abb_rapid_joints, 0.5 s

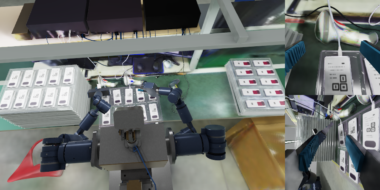R joints 125 -103 67 89 42 -67 -133, 486 -33 160, 38 86 -34, 3 -38 -92, 40. L joints -103 -98 135 -101 34 83 -45, 579 268 65, 76 8 -65, 8 -100 -3, 78. Camera -197 -49 1278, 49 -1 -87, -6 -100 -2
T_ROB_R: MoveAbsJ [125.3,-103.2,67.0,88.9,42.4,-66.6,-132.9], vmax, fine, tool0;
T_ROB_R: g_MoveTo 39.9;
T_ROB_L: MoveAbsJ [-103.4,-98.0,135.3,-101.1,33.7,83.1,-44.7], vmax, fine, tool0;
T_ROB_L: g_MoveTo 77.8;

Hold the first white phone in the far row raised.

T_ROB_R: MoveAbsJ [125.4,-103.4,67.0,88.7,42.4,-66.5,-133.1], vmax, fine, tool0;
T_ROB_R: g_MoveTo 38.7;
T_ROB_L: MoveAbsJ [-102.1,-98.1,133.3,-95.4,33.3,77.4,-47.9], vmax, fine, tool0;
T_ROB_L: g_MoveTo 76.0;
